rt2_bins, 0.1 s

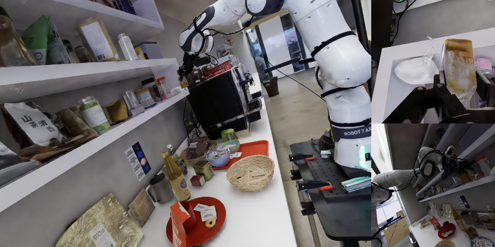R 660 -407 574, 70 -26 -67, 34 94 -1, 42. Camera 236 756 552, 40 -89 -20, -88 -31 -37

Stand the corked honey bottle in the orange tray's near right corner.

0 128 128 128 128 128 128 252
